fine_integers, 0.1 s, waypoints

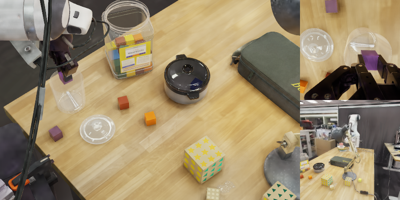R 337 322 126, 0 0 -100, -10 100 0, 25. Camera 127 -459 1000, 32 53 -78, 86 -51 0
33743,32203,12597,-1535,31374,-11,2504

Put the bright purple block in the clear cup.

33917,32347,7911,-1587,31405,0,55
